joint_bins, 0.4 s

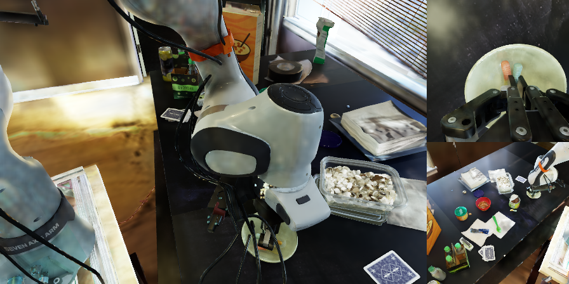R joints -9 16 -19 -148 14 163 14, 383 -221 44, 0 0 -100, 80 60 0, 7. Camera 148 -411 553, 39 66 -64, 85 -53 -3

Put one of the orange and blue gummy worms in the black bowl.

128 128 128 128 128 128 128 117
